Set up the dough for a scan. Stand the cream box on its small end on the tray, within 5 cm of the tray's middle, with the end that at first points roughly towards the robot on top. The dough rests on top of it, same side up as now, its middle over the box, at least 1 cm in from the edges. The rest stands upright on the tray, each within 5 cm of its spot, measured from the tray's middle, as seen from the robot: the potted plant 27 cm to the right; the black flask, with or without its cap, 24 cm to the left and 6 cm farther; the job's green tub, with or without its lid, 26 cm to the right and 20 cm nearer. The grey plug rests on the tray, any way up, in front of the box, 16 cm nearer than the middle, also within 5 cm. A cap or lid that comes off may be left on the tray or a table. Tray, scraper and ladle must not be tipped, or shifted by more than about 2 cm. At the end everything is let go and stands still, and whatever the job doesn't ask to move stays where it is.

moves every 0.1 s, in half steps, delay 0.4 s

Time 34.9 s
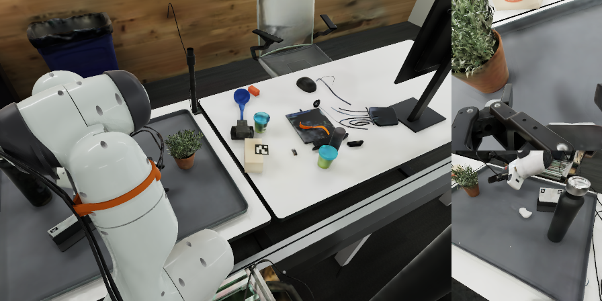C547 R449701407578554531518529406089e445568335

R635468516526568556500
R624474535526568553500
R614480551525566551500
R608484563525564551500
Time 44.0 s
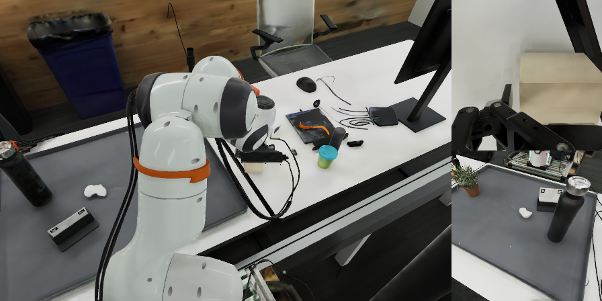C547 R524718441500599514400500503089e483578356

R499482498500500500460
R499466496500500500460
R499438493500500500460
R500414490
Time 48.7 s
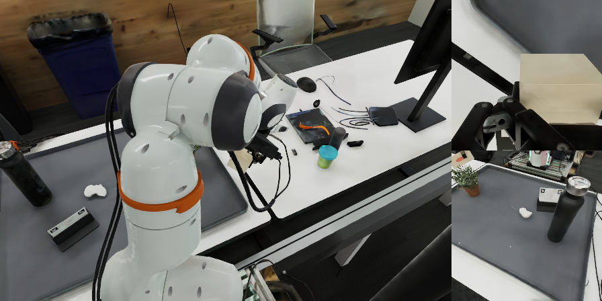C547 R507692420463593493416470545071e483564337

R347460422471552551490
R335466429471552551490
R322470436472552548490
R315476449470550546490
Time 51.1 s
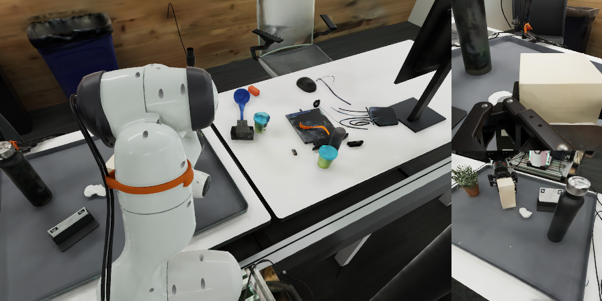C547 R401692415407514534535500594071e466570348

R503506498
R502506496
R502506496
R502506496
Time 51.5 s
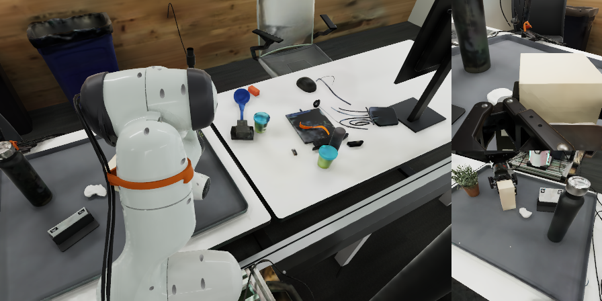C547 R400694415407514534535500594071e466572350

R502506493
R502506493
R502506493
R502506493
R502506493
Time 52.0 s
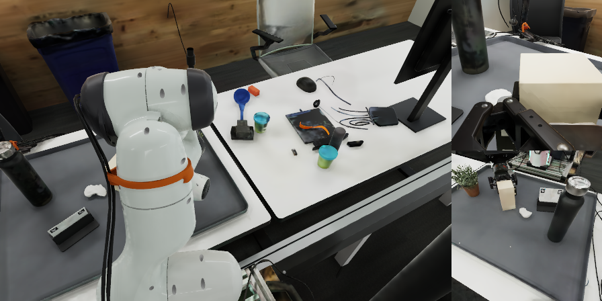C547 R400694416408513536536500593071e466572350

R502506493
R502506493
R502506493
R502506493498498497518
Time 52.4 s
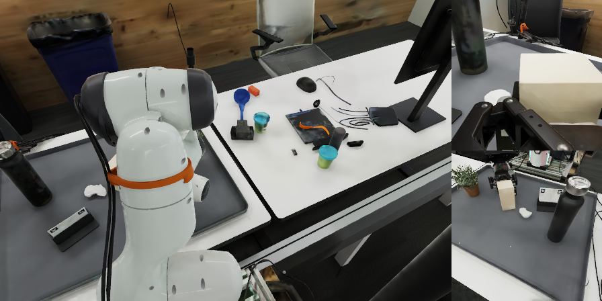C547 R400694416408513537537500593071e466572350

R502506493498498497518
R502506493498498497518
R502502496499498498511
R501496504
R499494508
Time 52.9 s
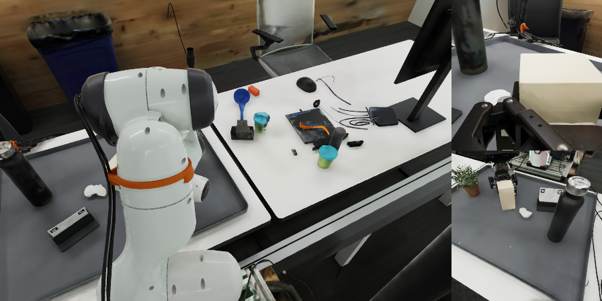C547 R400695415408513537537500593078e466572350

R499494508
R499494508
R499494508
R499496506
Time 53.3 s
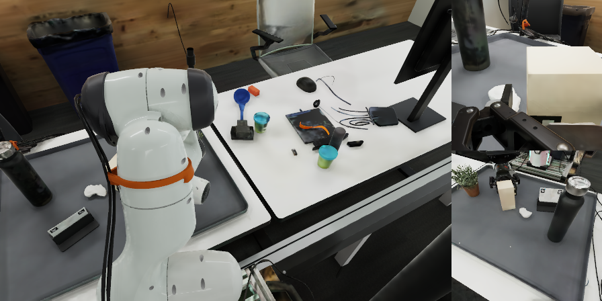C547 R401696414408514536537500593089e466572351

R500496503
hold
hold
hold
R525494490
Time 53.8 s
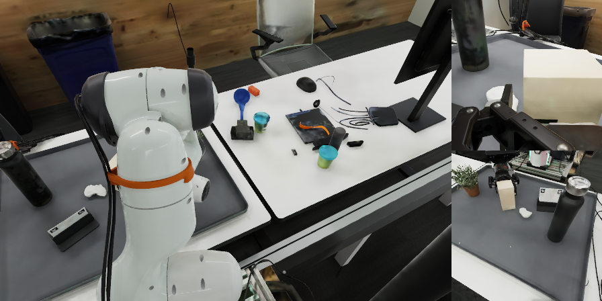C547 R401695415408514536536499593089e466572351

R551490480
R588470456502498496500
R615446433505496493500
R626410414510490487500
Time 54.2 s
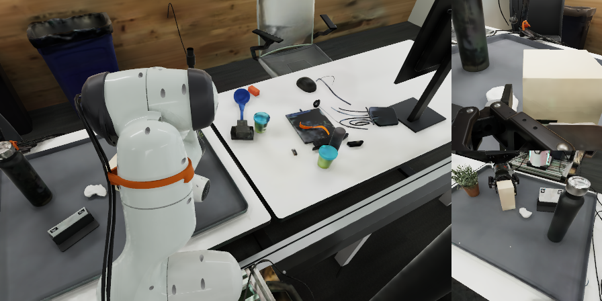C547 R401695415408514535536500593089e467572350

R624382402514484482500
R630376436519478472500
R639384472522472463500
R644408521523470459500
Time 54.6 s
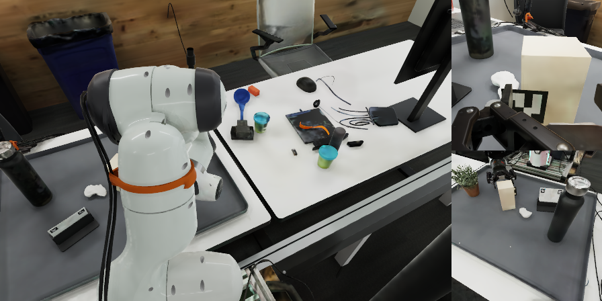C547 R416694409407520532532497595089e471567343

R644430557524468456500
R639458586522466457500
R634480603521464458500
R632500615519462457500
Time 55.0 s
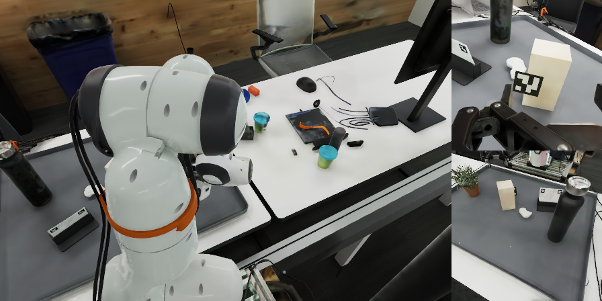C547 R436680403407531522518485597089e477558327

R631514624518458455500
R628528631518456455500
R626536635520452454500
R626544638521450453500
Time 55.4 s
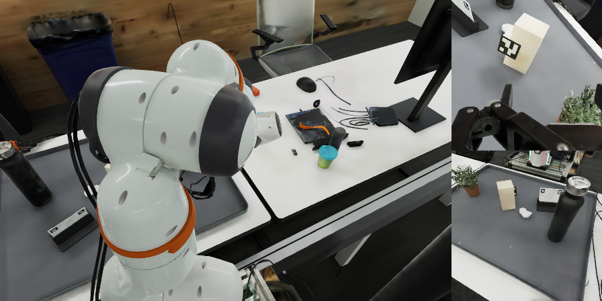C547 R459669415415551514497470595089e479556322

R626550640522448450500
R625556643523446449500
R625558646523444449500
R623562647522444447500
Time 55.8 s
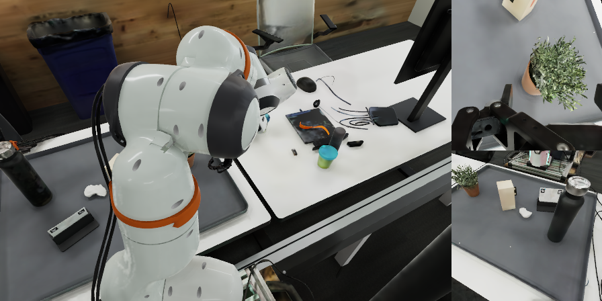C547 R480668433430571506471464589089e481561333

R623566647524444446500
R622570648522442444500
R619572648521442443500
R606570635519446447500
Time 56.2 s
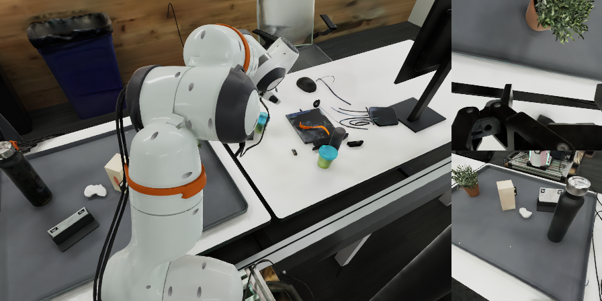C547 R500672452453588503442467574089e483571347

R595568624517450451500
R575560599513458462500
R560554580509464470500
R544546559504470476500
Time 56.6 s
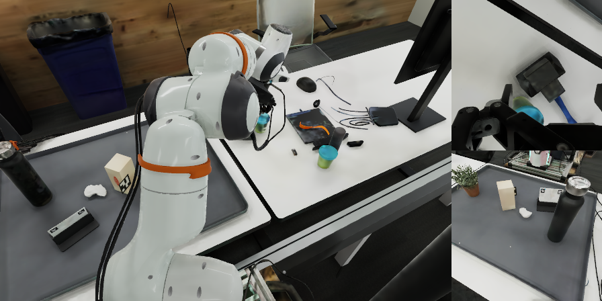C547 R519677473481598508418480554089e485583360

R534540547502476480500
R522536531499482488500
R511534517498486494500
R505532506496488498500
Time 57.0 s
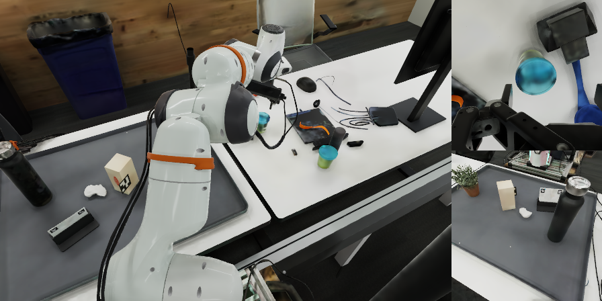C547 R532682489501599516407495537089e486595368

R503532500494490499500
R502530499494490499500
R500532497494490499500
R499528496496492501500
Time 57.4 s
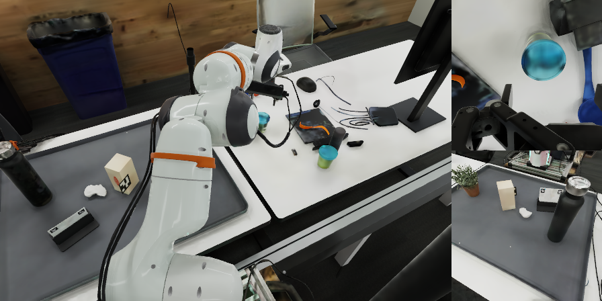C547 R535683492506598518406499533089e487599370

R498520497496494501500
R498508497
R496498498
R496494498
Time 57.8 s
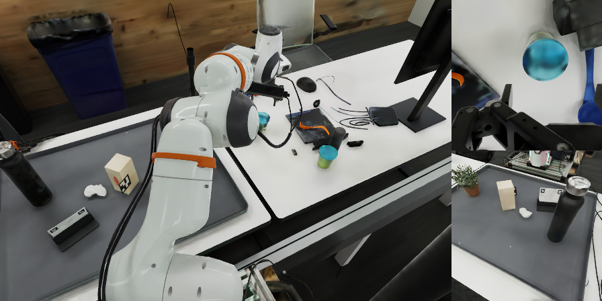C547 R535686493506598517405501530089e487601371

R496494498
R496498498
hold
hold
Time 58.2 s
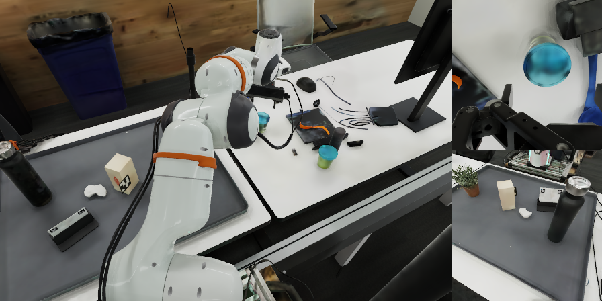C547 R535687493506598516404501528089e488603371

hold
hold
R501518502
R502536506
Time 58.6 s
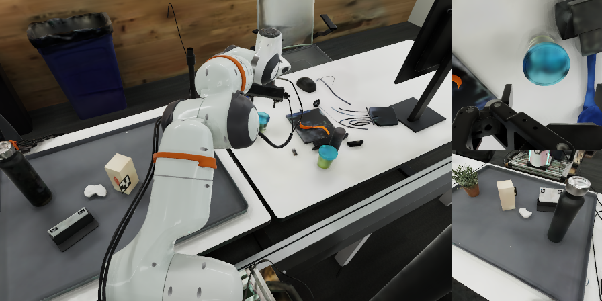C547 R535687493506599516404501529089e488603371

R503554510
R504562518
R505560522
R505556526
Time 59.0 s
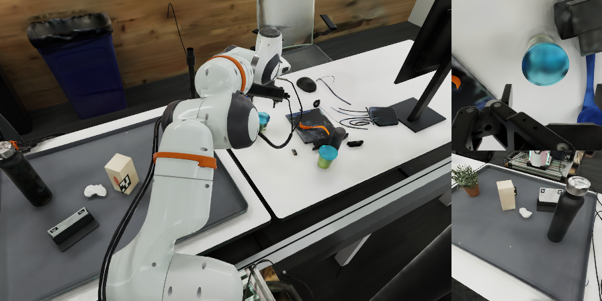C547 R535687493505599516404500529089e488603371

R504548528507500499500
R504544528507500499500
R504538525507500499500
R503534523507500499500
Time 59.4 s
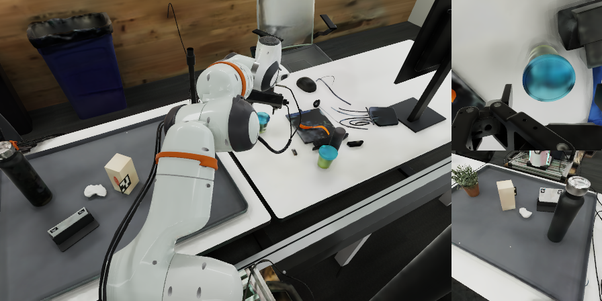C547 R535697492505599513404501529089e488608373

R503530520507500499500
R502528519507500499500
R502518519507500499500
R499510518507500499500
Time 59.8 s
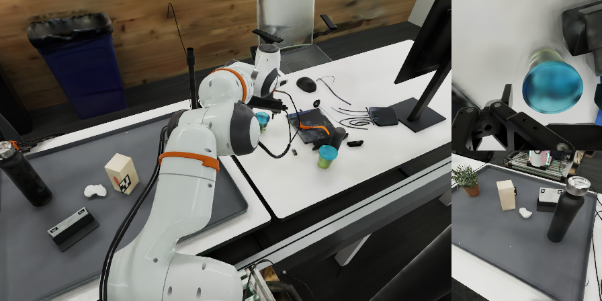C547 R535703493505599513404501529089e489612374

R499504518507500499500
R499502518507500499500
R499502518507500499500
R501502517507500499500
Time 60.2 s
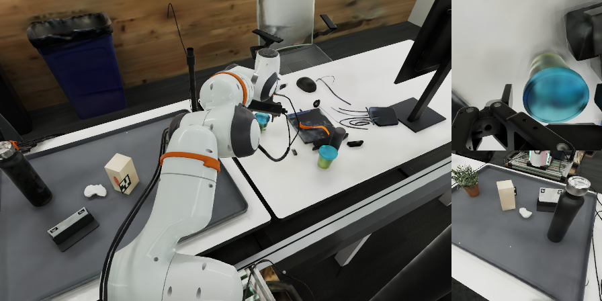C547 R535706493505599513404501529089e489614375

R500504513
R502504509
R501502504
hold
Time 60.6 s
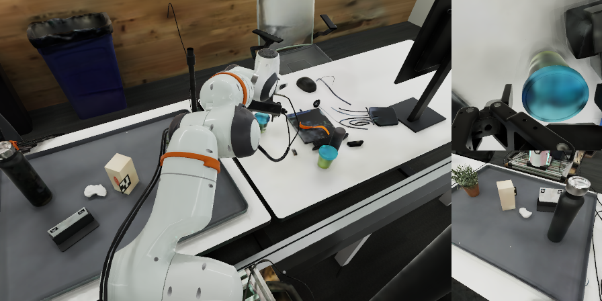C547 R535706494505599515404500529089e490614375

hold
hold
hold
R502500499498500501460
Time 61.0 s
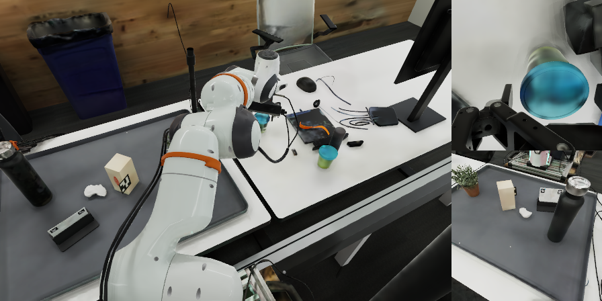C547 R535707495505598517404500529089e490615375

R502500499498500501460
R500500497498500501460
R500500497497500500460
R498486494497500500460
R497470492497500500460
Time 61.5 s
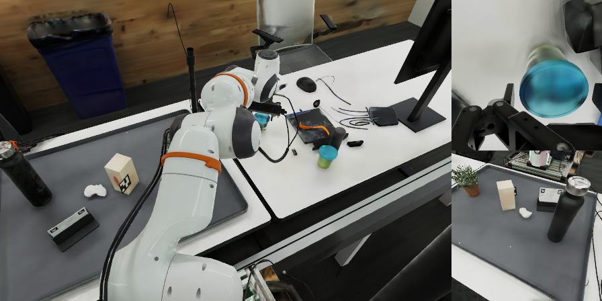C547 R535706496505598517404500529081e490615375

R498456491497500500460
R497446487
R498454484
R499466483
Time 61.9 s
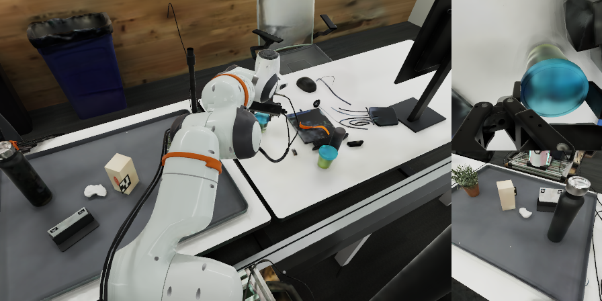C547 R536706496505598518404500529071e490615375

R498480481
R500488480
R500492480
R500490480
